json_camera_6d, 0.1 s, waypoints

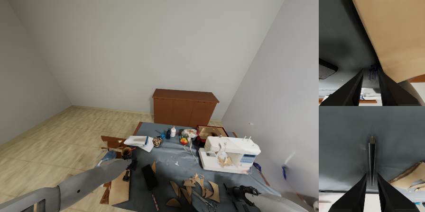R 503 626 638, -2 67 74, -100 2 -4, 25. L -227 526 776, 3 67 74, -99 -9 12, 35. Base. Camera 882, 1 -83 -55
{"right": {"position": [0.503, 0.626, 0.638], "rotation": [0.040, 0.743, -0.668, -0.999, 0.015, -0.042], "gripper": 0.025}, "left": {"position": [-0.227, 0.526, 0.776], "rotation": [-0.145, 0.738, -0.659, -0.989, -0.091, 0.116], "gripper": 0.035}, "base": [0.000, 0.000, 0.000]}

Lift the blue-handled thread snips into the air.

{"right": {"position": [0.504, 0.625, 0.638], "rotation": [0.040, 0.741, -0.671, -0.999, 0.015, -0.043], "gripper": 0.026}, "left": {"position": [-0.226, 0.523, 0.779], "rotation": [-0.150, 0.734, -0.663, -0.988, -0.095, 0.118], "gripper": 0.036}, "base": [0.000, 0.000, 0.000]}
